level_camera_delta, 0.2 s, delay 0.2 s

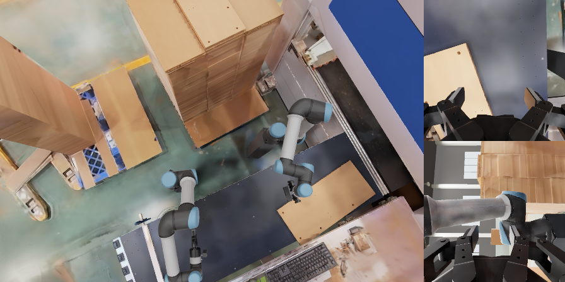R -122 1689 -280, -8 0 100, 1 100 0, 44. L 534 1616 -15, 5 100 -4, -26 5 96, 85. Camera 1941, 0 98 20, 100 0 0

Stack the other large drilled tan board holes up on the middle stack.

R500500500500500500501 L690552499503473494501
